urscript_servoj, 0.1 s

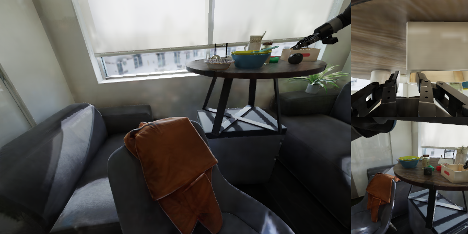R joints -245 -17 25 -73 -39 59, 644 -602 63, 59 57 -57, -70 72 0, 30. Camera 180 516 133, 78 -42 -46, -50 -86 -6
servoj([-4.2720, -0.3013, 0.4321, -1.2659, -0.6847, 1.0324])
rq_move(164)

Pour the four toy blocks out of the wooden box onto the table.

servoj([-4.2814, -0.3219, 0.4206, -1.2285, -0.6870, 1.0185])
